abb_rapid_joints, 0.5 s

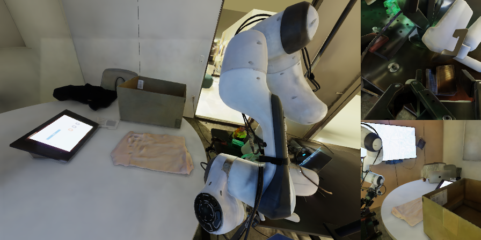R joints 9 44 39 -128 -13 111 29, 132 269 25, -66 -44 -61, -56 83 0, 58. Camera 442 538 513, 3 -85 -52, -98 -13 15
MoveAbsJ [8.8,44.3,39.5,-128.3,-13.2,111.2,28.9], vmax, fine, tool0;
g_MoveTo 58.2;

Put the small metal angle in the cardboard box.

MoveAbsJ [9.3,45.7,38.7,-128.3,-13.9,112.8,29.3], vmax, fine, tool0;
g_MoveTo 57.9;
